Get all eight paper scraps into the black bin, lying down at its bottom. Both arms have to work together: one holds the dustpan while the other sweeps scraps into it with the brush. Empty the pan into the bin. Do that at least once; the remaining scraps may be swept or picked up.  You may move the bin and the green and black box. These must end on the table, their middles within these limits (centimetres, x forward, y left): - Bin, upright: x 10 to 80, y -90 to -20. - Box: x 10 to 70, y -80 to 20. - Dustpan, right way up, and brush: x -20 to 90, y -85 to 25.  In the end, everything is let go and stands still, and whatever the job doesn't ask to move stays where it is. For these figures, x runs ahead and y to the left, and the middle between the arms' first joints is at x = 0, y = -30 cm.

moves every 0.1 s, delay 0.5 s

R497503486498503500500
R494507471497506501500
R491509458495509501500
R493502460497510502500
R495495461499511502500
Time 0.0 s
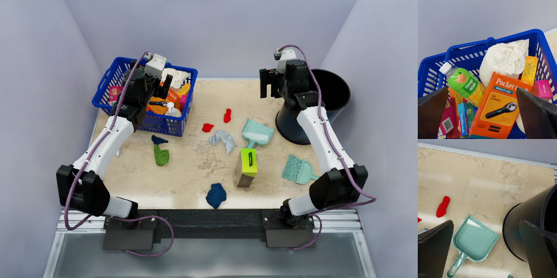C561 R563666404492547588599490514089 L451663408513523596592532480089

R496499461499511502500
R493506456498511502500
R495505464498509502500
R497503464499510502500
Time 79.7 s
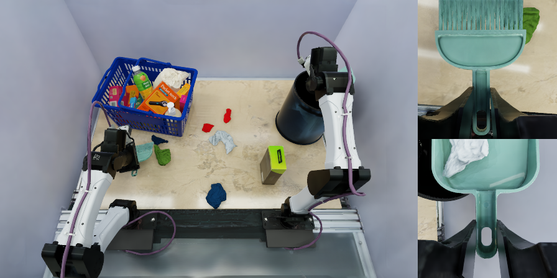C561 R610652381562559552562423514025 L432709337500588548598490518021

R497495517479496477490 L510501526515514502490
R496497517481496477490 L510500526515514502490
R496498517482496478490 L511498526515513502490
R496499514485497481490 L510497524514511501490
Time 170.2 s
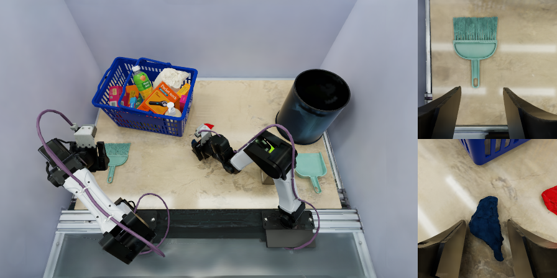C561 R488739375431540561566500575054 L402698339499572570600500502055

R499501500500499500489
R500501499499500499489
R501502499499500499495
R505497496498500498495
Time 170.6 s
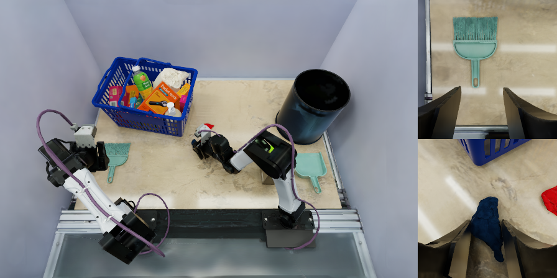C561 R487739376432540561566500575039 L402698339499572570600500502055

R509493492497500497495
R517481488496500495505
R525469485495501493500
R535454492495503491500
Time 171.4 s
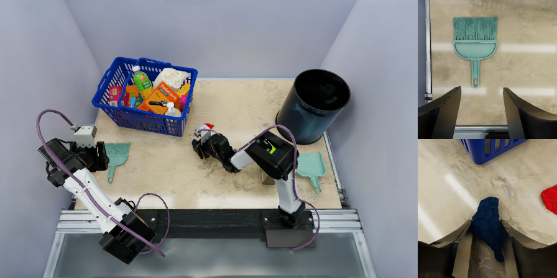C561 R488737375432542560566500575037 L402698339499572570600500502055

R557457512495502491500
R558458509495500493500
R558458507496499495500
R559458506496498496500
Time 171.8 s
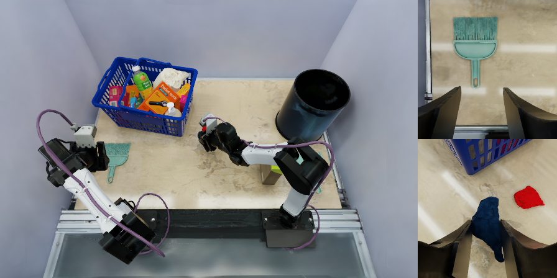C561 R497718376437546563570498571037 L402698339499572570600500502055

R559458504497498496500
R558458502497498497500
R557458500497498497500
R557459499497497498500
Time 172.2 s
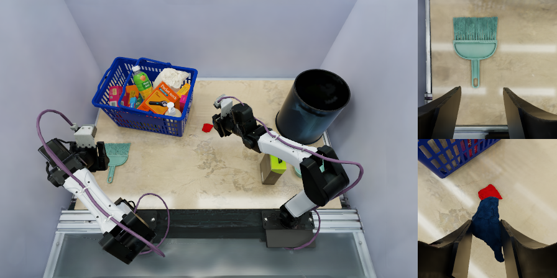C561 R513703385444550566575496566037 L402698339499572570600500502055

R557460499497497498500
R557462498498496499500
R556465497497496499500
R549475496496496500500
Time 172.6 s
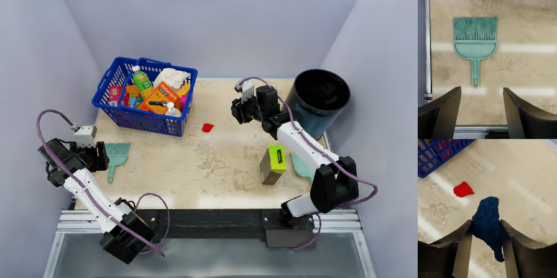C561 R532689391448551568578496563037 L402698339499572570600500502055

R542485496494495500500
R536491494494495500500
R522497492494495501500
R524495493496496501500
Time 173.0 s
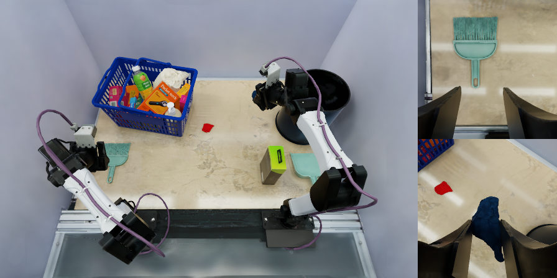C561 R551674396451550571580494559037 L402698339499572570600500502055

R527493494496496501500
R536488498497497501500
R529492497497498501500
R527496495497497501500
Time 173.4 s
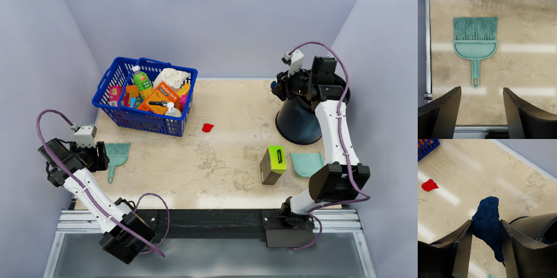C561 R567666399453551572581494558037 L402698339499572570600500502055

R526498494496496502500
R535495498497497502500
R530497497498498502500
R528505496497497502500
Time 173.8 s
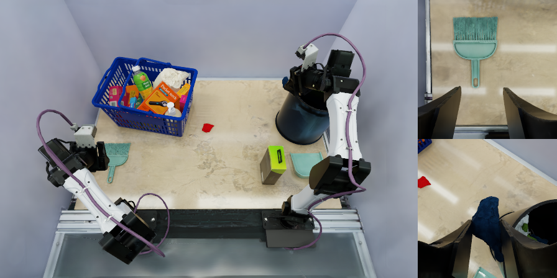C561 R577661401454552572582494557037 L402698339499572570600500502055

R525509496497496503500
R530508500498496503500
R527509499498497503500
R519514497497497503500
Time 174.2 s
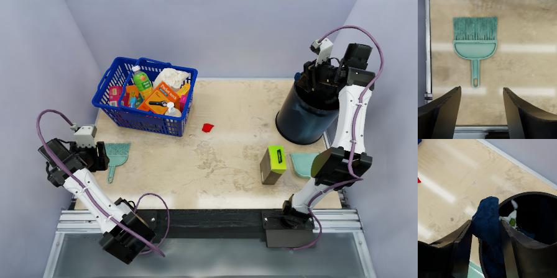C561 R588659404455552573583494555037 L402698339499572570600500502055

R508516495496496503500
R505515496497496503500
R506514496497497503500
R506512496497497503500
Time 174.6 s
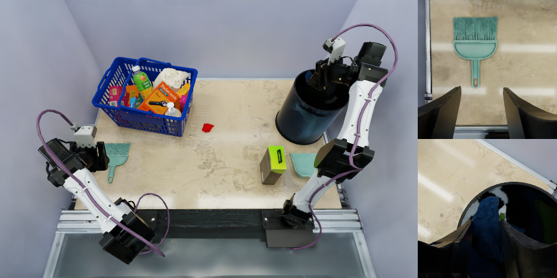C561 R599660406456553573584494555037 L402698339499572570600500502055

R504510495498497503500
R503509495498497503500
R503508495498498503500
R503508495498498504500
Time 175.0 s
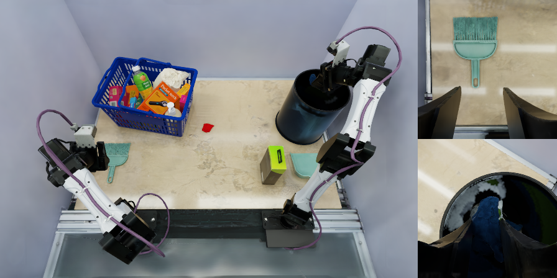C561 R604665407456555571583496555037 L402698339499572570600500502055

R503509495498498504500
R502507495498498503500
R500504494499498503500
R498502494499497503500
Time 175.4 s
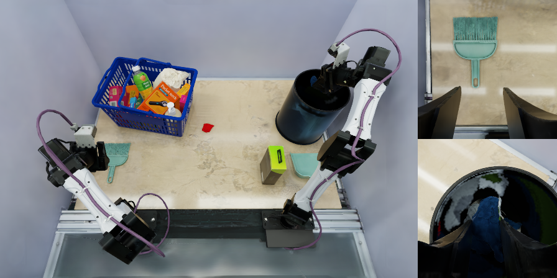C561 R606668408456556570583497555037 L402698339499572570600500502055

R498501493499497503500
R498501493499498503500
R498501493499498503500
R498500494499498503500
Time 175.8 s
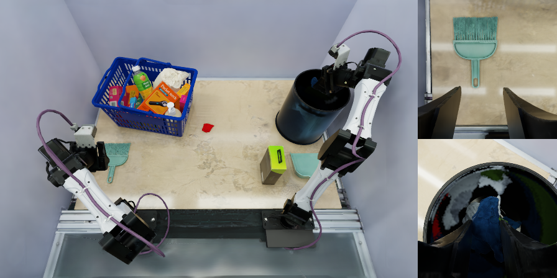C561 R607670409456557569583498555037 L402698339499572570600500502055

R497501495499498503500
R497501497
R498500499
hold
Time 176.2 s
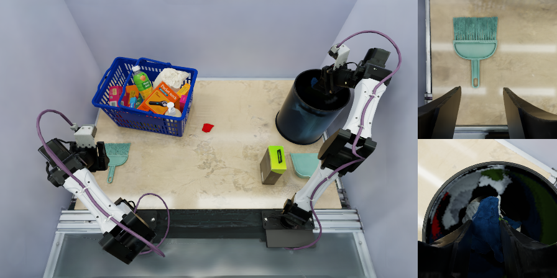C561 R608671408455557569583498556037 L402698339499572570600500502055

hold
hold
hold
R501500501500501499540
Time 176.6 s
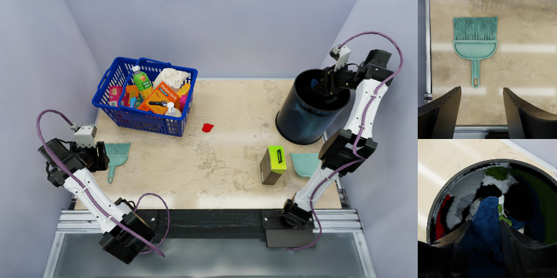C561 R607671407453556568582501557037 L402698339499572570600500502055

R501499500500501499540
R499498500500501500540
R497496500500501500514
R487489500500500500509
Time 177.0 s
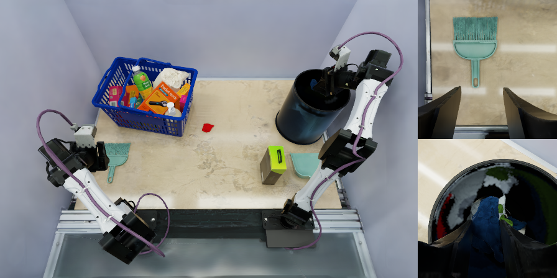C561 R607671407452556567582501557037 L402698339499572570600500502055

R477481501500499501500
R465475502501498500500
R455474503501497500500
R454479502500497499500
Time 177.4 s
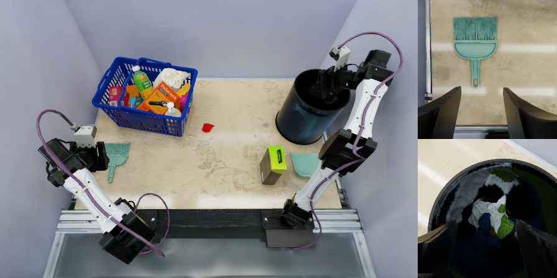C561 R607671407452556567582501557082 L402698339499572570600500502055

R454483499501498498500
R455483498502499496500
R455485497503499495500
R455492499504498495500
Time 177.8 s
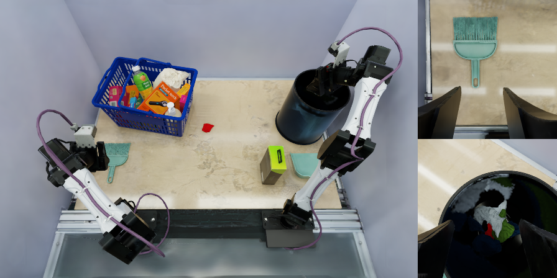C561 R602666408450554568581500559087 L402698339499572570600500502055

R457501500504498495500
R459508500503499496500
R472504502503501496500
R473503503504500496500
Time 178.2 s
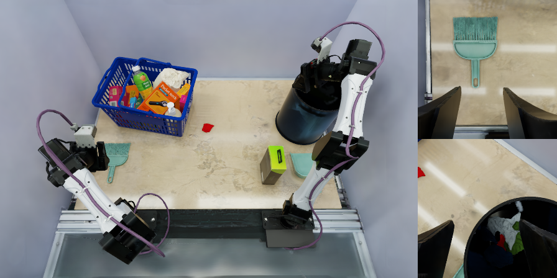C561 R587664409446555563576501565087 L402698339499572570600500502055

R472505503505500496500
R466512500504499496500
R470507499503499497500
R472506500504500497500
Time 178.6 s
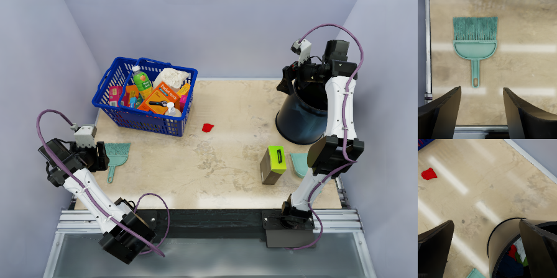C561 R572667408443557559572500570087 L402698339499572570600500502055

R474508501505500497500
R468517499504500497500
R472511500504500498500
R472510501505500498500
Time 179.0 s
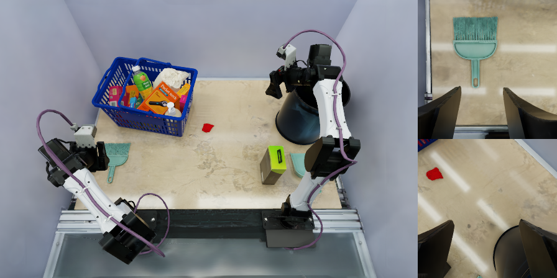C561 R562673407441559555568500573087 L402698339499572570600500502055

R474509502505500498500
R470516500505500498500
R474512500504500498500
R474514500504500498500
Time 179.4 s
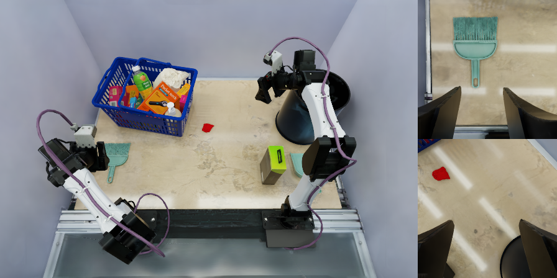C561 R553680406440561552565500576087 L402698339499572570600500502055

R474513502505500498500
R469521501504500498500
R474518500503500499500
R474520501503500499500
